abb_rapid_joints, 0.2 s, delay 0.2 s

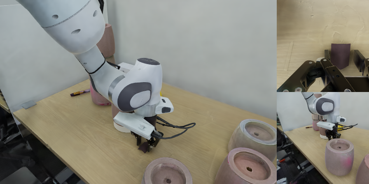R joints -7 15 -5 -137 3 150 -14, 479 -102 16, -5 0 -100, 1 100 0, 47. Camera 76 -368 556, 69 50 -52, 59 -81 0
MoveAbsJ [-6.5,14.6,-4.7,-137.2,2.8,150.0,-14.0], vmax, fine, tool0;
g_MoveTo 46.6;

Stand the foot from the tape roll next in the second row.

MoveAbsJ [-6.4,6.0,-5.2,-137.3,1.5,142.0,-13.2], vmax, fine, tool0;
g_MoveTo 46.1;
